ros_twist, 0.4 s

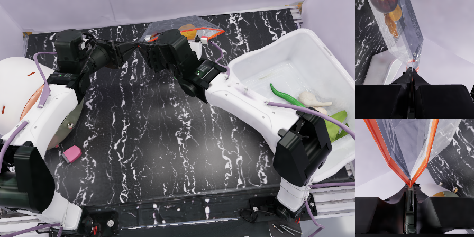R 466 71 238, 82 36 -45, -47 -2 -88, 7. L 483 110 227, 70 -61 -36, 48 4 87, 2. Camera 17 10 825, 35 -2 -94, -9 -100 -1

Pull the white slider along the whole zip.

right_twist: {linear: {x: 0.010, y: -0.100, z: -0.006}, angular: {x: 0.00, y: 0.01, z: 0.02}}
right_gripper: {position: 0.000}
left_twist: {linear: {x: -0.001, y: -0.004, z: 0.002}, angular: {x: -0.01, y: 0.00, z: -0.01}}
left_gripper: {position: 0.000}
